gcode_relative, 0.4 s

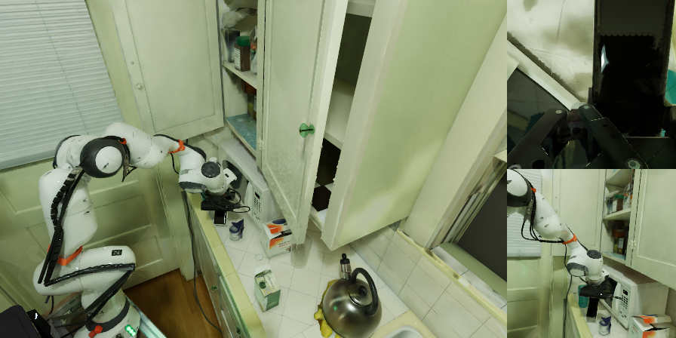R 603 55 106, 38 26 -89, -56 83 0, 54. Camera -77 -654 1006, 64 49 -59, 61 -79 1

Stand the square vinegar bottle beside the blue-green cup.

G91 G1 X4.3 Y-0.7 Z19.5 A9.7 B-11.7 C-5.1 S14.3
